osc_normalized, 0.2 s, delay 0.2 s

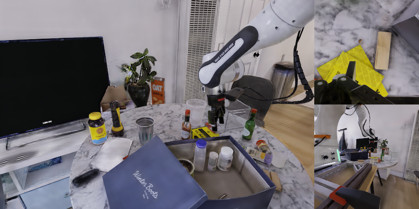R 559 -112 120, -26 1 -96, -15 99 5, 88. Camera 254 579 577, 65 -62 -43, -69 -72 0

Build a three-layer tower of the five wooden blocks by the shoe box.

[-0.031, 0.002, -0.116, -0.002, 0.000, -0.011, -1.00]
